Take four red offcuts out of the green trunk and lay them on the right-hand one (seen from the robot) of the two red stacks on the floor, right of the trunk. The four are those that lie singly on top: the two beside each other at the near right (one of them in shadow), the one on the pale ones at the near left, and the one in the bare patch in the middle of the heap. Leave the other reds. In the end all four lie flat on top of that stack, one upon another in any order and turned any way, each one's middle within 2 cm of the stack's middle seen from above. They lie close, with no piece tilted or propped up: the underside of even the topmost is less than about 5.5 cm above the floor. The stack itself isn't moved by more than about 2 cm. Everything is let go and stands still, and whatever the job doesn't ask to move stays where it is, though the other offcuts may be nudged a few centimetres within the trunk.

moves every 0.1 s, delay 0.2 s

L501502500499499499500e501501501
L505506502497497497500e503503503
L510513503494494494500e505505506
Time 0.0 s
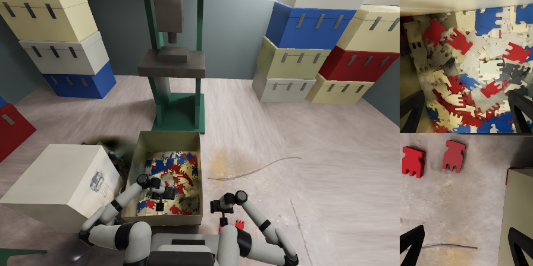C546 R540768336502600502400502500089e595709273 L453758350502600499400502503089e392701292

L516520504491490491500e508508509
L521524506489487490500e511510511
L523530506487485489500e514511514
L525535505487484489500e516511515
L524539506487482491500e518510516
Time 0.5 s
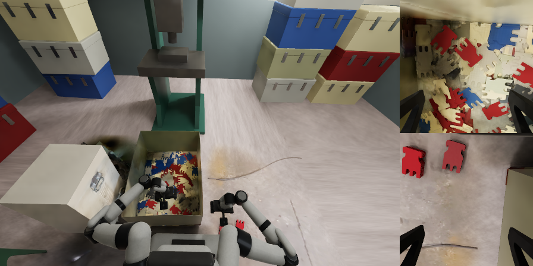C546 R540768336502600502400502500089e595709273 L459770351517597483403514483089e396704296

L523542505487482494500e521510518
L521544505488482496500e523509519
L518545504490483498500e524508519
L511545505492484501500e524506518
L505543505494485504500e524505517
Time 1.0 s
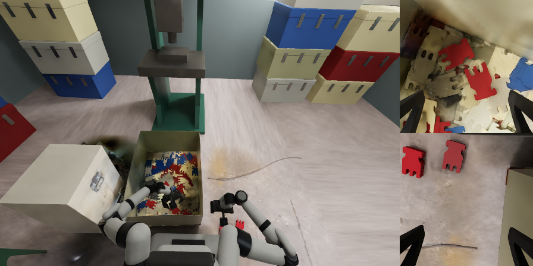C546 R540768336502600502400502500089e595709273 L467794351533589469415513449089e405709303

L500539506496486506500e523503515
L496534507499488506500e521502513
L492528509501490506500e519500512
L491521509501493506500e516500510
L494514509502495505500e512500507
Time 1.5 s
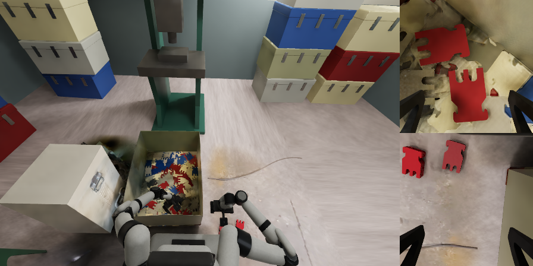C546 R540768336502600502400502500089e595709273 L463816352530591470429500430089e415711310

L499507507502497503500e508499505
L502501504e504499503
L503498504
L503498504
L503499503
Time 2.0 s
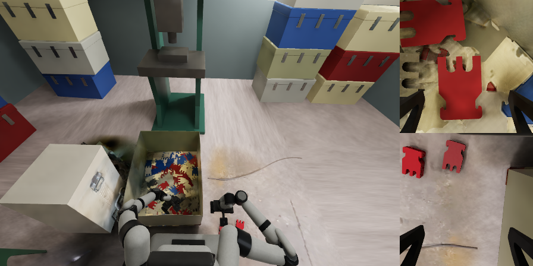C546 R540768336502600502400502500089e595709273 L461820354526592472432497426089e419711312

L503498503
L503498503
L503499503
L502499502
hold
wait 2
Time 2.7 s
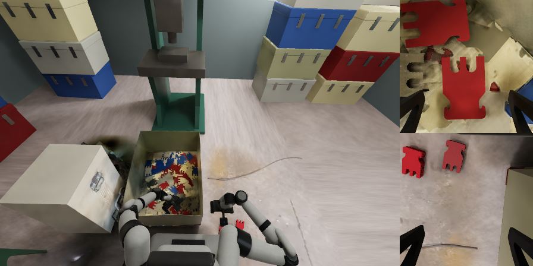C546 R540768336502600502400502500089e595709273 L462820354527592473432498426089e419711312

L501504500501499500481
L502508499502499501481
L502510498501499501490
L503510495501500501500
L504510495
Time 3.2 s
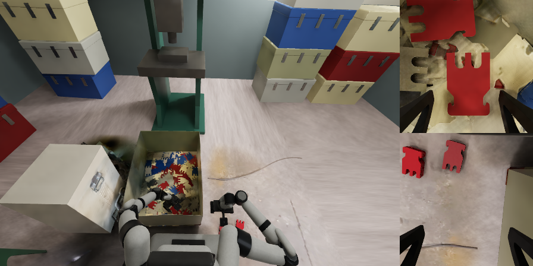C546 R540768336502600502400502500089e595709273 L462821356527593476434499425069e419711312

L501509495
L503509495501500501500
L502508495
L500506496
L500504496
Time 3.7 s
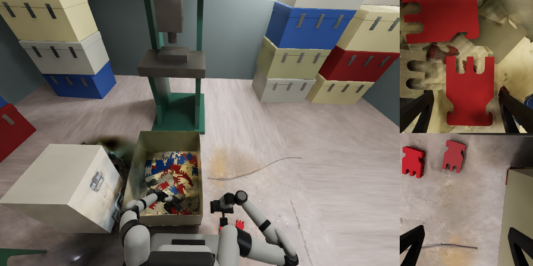C546 R540768336502600502400502500089e595709273 L463824355526594478436500423069e420713312

L501503496
L501503496
L500502497
L500502497
L500501498
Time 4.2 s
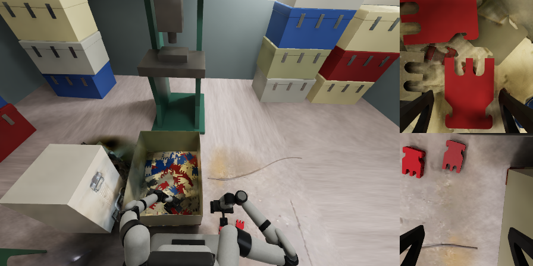C546 R540768336502600502400502500089e595709273 L463825355526594478435500424069e420713312

hold
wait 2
L501502499500500500494
L501504499500500500494
L502505498
L502505499501500501500
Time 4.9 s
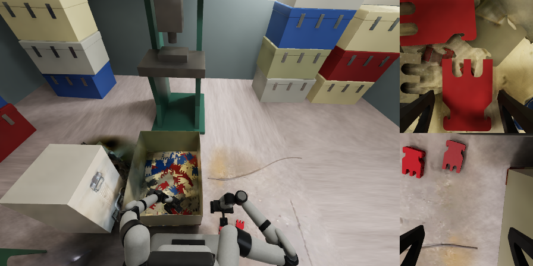C546 R540768336502600502400502500089e595709273 L463825354525594478435500424064e421714312

L501503499
L502502500
L501502500
L501502500
L501502500
L501502500500499500481
L502502499500499500481
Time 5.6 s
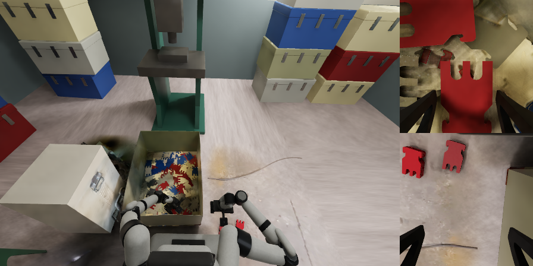C546 R540768336502600502400502500089e595709273 L463826354525594478435500424063e421714312

L501502499500499500490
L499502499500499500493
L499502499500499500493
L499501499500499500493
L497490501498500499490
L494479503496501499490
L496481503497501499490
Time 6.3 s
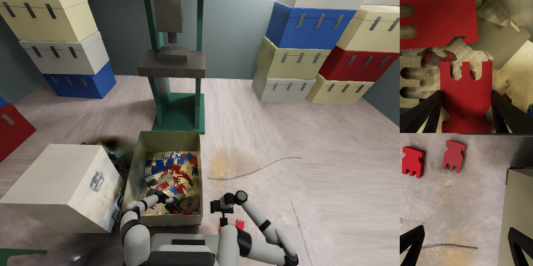C546 R540768336502600502400502500089e595709273 L464826354526594478435500424052e421714312

L495489507
L498496502
L500497500
L500498500
L500498500
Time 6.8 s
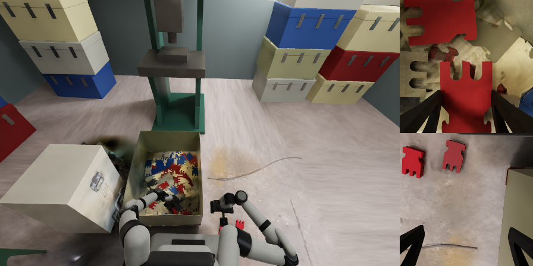C546 R540768336502600502400502500089e595709273 L463821355526594476434499425052e420711312

L499498500
L499498500
hold
hold
hold
hold
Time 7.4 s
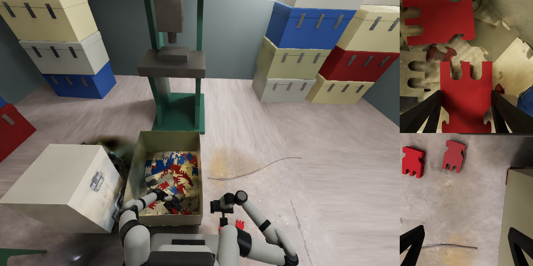C546 R540768336502600502400502500089e595709273 L463821355526593475434499425052e420710313

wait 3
L502493507501500499490e501497502
L507475525503500498490e503487508
L514449549506499498490e507473515
L522420570509499497490e510458520
L534396579512500495490e515447522
L542377577513502494490e518439519
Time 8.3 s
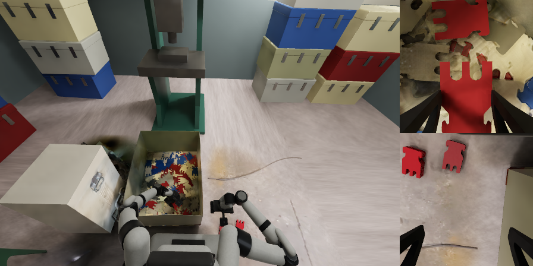C546 R540768336502600502400502500089e595709273 L467805368529593479435503424052e421701316

L546366565513504495490e521434514
L550363549513505495490e523433507
L553367532512507495490e524435501
L551380515511508496490e524442495
L545399503509507497490e521451492
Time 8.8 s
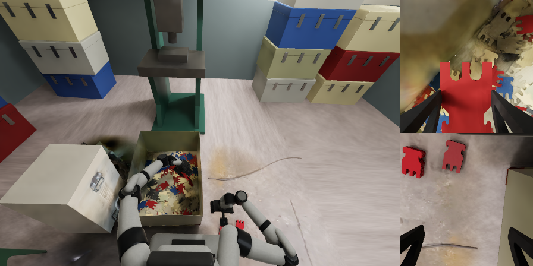C546 R540768336502600502400502500089e595709273 L489742395538592495432524431052e430673321

L534424496507506498490e517463491
L521455496504504499490e511478494
L510481499e505492498
L502498500
L499502502
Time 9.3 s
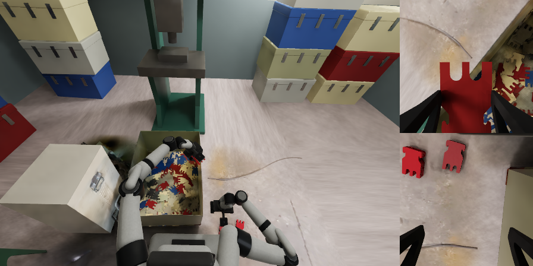C546 R540768336502600502400502500089e595709273 L505708395541591501427534441052e437655318

L499501502
L500501502
L499502502
L499502501
hold
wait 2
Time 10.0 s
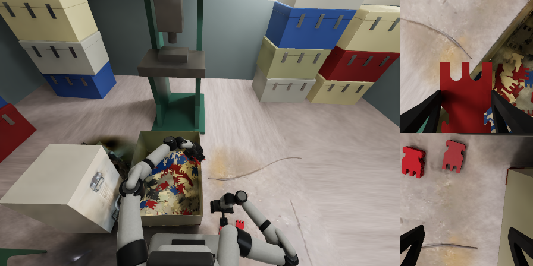C546 R540768336502600502400502500089e595709274 L504709395541591500427533440052e437655318

R500499502e500499501
R498497508503500500500e500496504
R496493517506500501500e500492507
R495488527509501502500e501487511
R494483535512500502500e500483514
R494478542515499502500e500478516
R491472546517498502500e499474516
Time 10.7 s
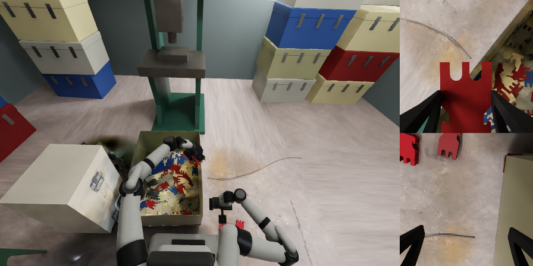C546 R538765345500599513400500500089e595704277 L504709395541591500427533440052e437655318

R490465549520497502500e499471516
R489458550522494502500e498468514
R487454549523491502500e497465513
R487449546523489501500e496463511
R485444541524487500500e495462507
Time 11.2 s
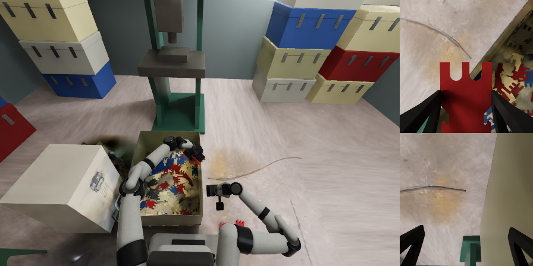C546 R531749367493589544401497489089e594691284 L504709395541591500427533440052e437655318

R483443535523485499500e494461504
R482444526522483497500e493462501
R483445520521482496500e493464498
R482449512518481495500e493466495
R486457506516482493500e493469493
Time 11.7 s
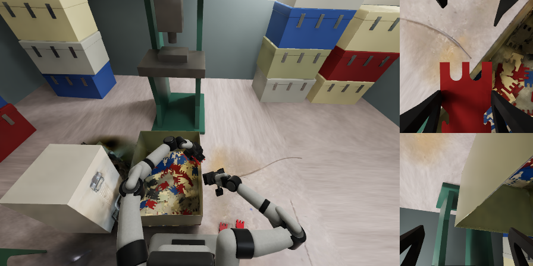C546 R521724381477567570408508462089e591673286 L504709395541591500427533440052e437655318

R487462502514483493500e493473492
R489468498511485493500e494477492
R493475498508489494500e495482493
R495483497506492495500e496487494
R499491498504495497500e498492496
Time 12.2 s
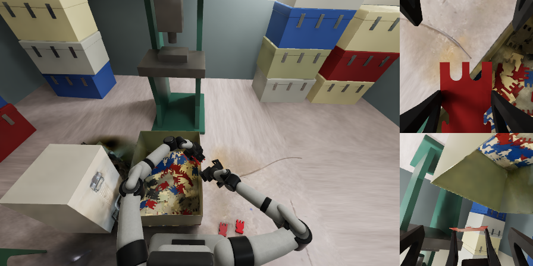C546 R514708381463556574424528441089e589661284 L504709395541591500427533440052e437655318

R500496500e499497498
R503498501
R502499501
R502499501
hold
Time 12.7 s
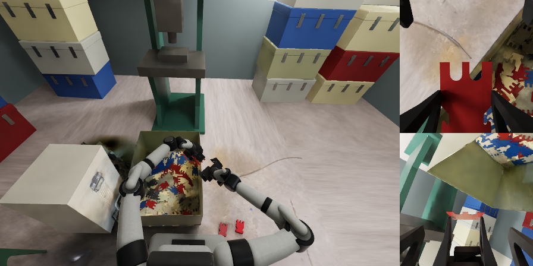C546 R514705381461554575427532439089e588659282 L504709395541591500427533440052e437655318

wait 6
L502497496
L505495492
L506493493
L503493494
L501494494
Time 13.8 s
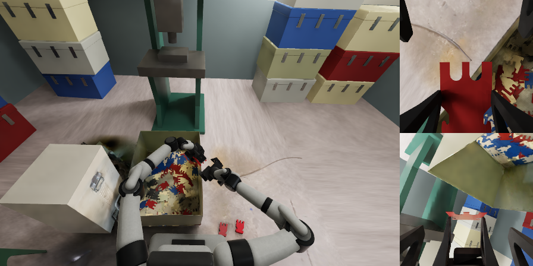C546 R514705381461554575427532439089e588658282 L507708392541591500426533442052e437654318

L503494493
L503494496
L502495497
L501496496
L502495495
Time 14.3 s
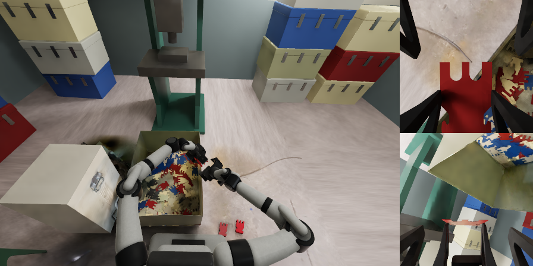C546 R514705381461554575427532439089e588658282 L508706390541591500426533441052e436652316

Re497495499 L502494496
Re497494499 L502495497
R498498500 L501496497
R497498500 L502496496
R498501499 L502495496
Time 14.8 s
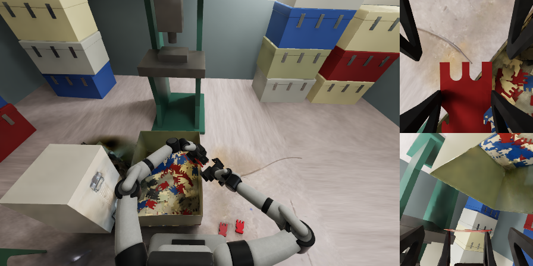C546 R516705381463554575427533440089e587657281 L509705388541591500426533441052e436651315

R498501499 L502496496
L501496497500498499490
L501496497
L500496498
L501496497
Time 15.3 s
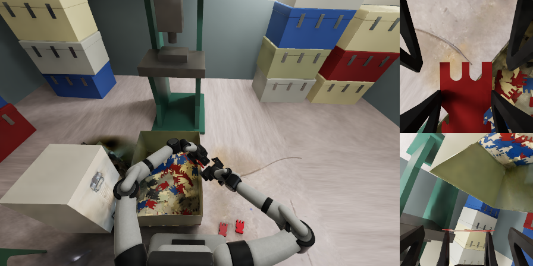C546 R515705381462554575427533440089e587657281 L510704386541591500427533441052e435650314

L501497497
L502496496
L501496498
L500497499
hold
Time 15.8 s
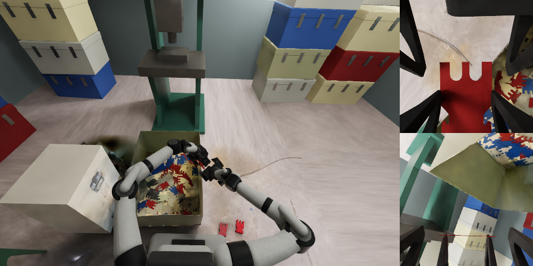C546 R515705381462554575427533440089e587657281 L511703384541591501427534441052e435649313

hold
hold
hold
hold
hold
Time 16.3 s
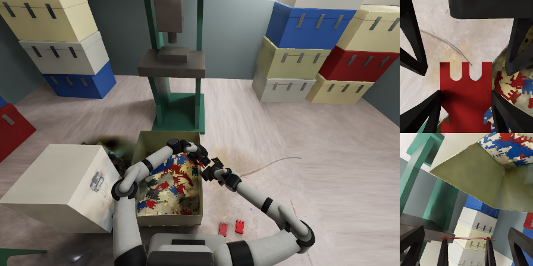C546 R515705381462554575427533440089e587657281 L511702384542591501427534440052e435648313

R500500500500500500460
R500500500500500500460
R500500500500500500468
R500500500500500500489
R501500500500500500491
R501500500500500500491
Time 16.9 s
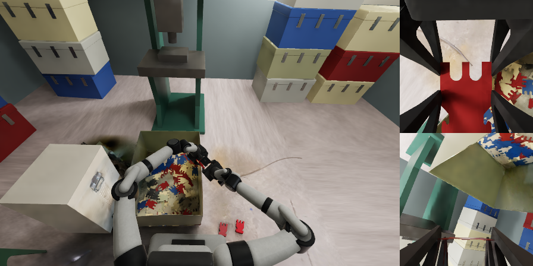C546 R515705381462554575427533440053e587657281 L511702384542591501427534440052e435648313

R500500500500500500491
L500500500500500500519
L500500500500500500519
L500500500500500500514
hold
hold
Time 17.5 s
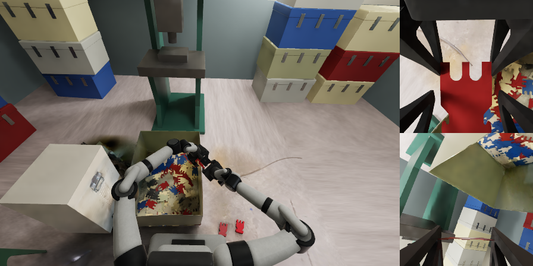C546 R515705381462554575427533440053e587657281 L511702384542591501427534440069e434648313

hold
hold
L499498499500500500521
L498496499500500500521
L497495500500500500512
L497495501
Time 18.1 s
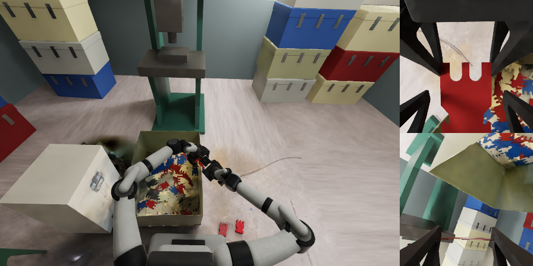C546 R515705381462554575427533440053e587657281 L511702384542591501428534440088e434648313

L498495500
L498495500
L497494500
L497494500
L497494500
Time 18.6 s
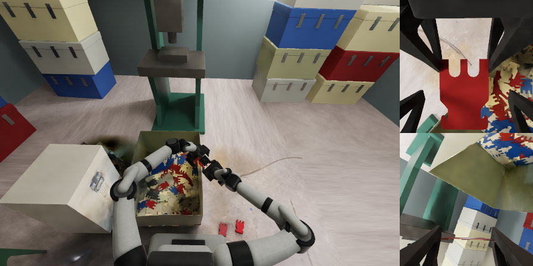C546 R515705381462554575427533440053e587657281 L510701384541591501428533439089e434647312

L498493500
L498493500
L499492500
L499494500
L500496500
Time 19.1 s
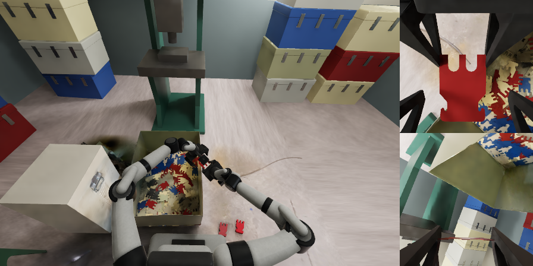C546 R515705381462554575427533440053e587657281 L508699384541591501428533439089e433647312

L500497500
L500497500
L500497500
L501497500
L500498501
hold
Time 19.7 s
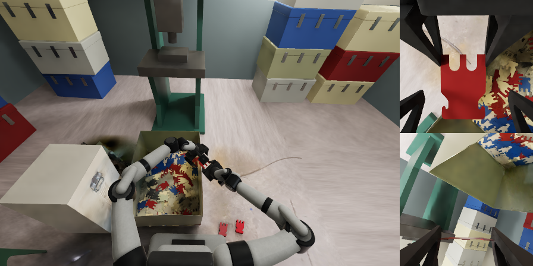C546 R515705381462554575427533440053e587657281 L508698384541591501428533439089e433646312

hold
hold
R502504502499501501490e500502501
R509514506498503503490e502507502
R517530511497506507490e504514504
R528550513494509510490e506522505
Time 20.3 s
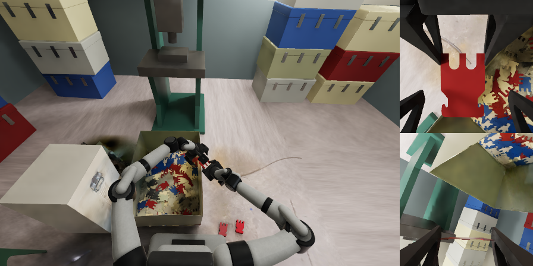C546 R516706382462554575426531441053e588659282 L508698384541591501428533439089e433646312

R538569511492512511490e507528505
R547584506492515512490e508533504
R555597496491517511490e508537500
R562607483491519509490e508540497
R565612467491519507490e507541494
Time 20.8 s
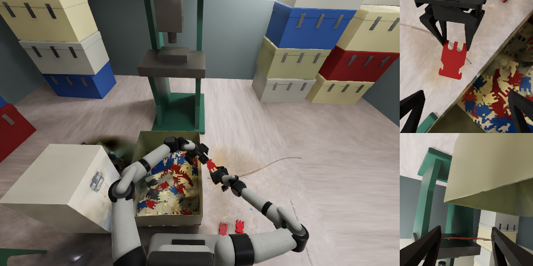C546 R534739387466553577411508456053e590672283 L508698384541591501428533439089e433646312

R565614448490519505490e506540490
R563609433490518503490e505539487
R557599422491516500490e503537484
R551587415492514498490e502533482
R544573412492512498490e501529482
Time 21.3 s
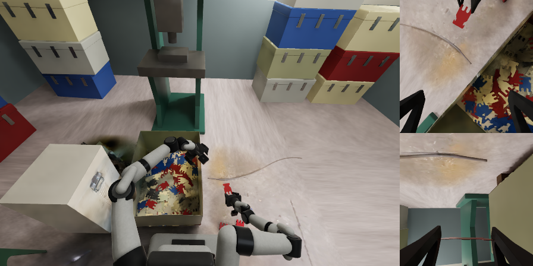C546 R565791363486561578401495486053e593690279 L508698384541591501428533439089e433646312

R536557417493509497490e500523483
R528541428494507497490e500518485
R519527446495504498490e500513488
R511515468497502498490e500507492
R506505488e500503497
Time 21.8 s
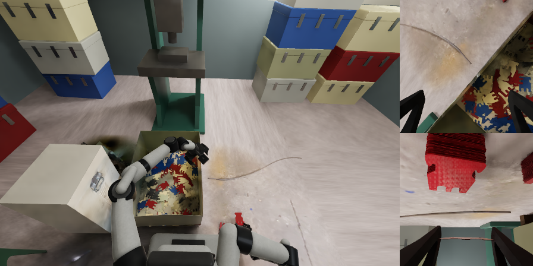C546 R581818325499570572400497502053e593702272 L508698384541591501428533439089e433646312

R502500499
R501499501
R501499502
R501499502
hold
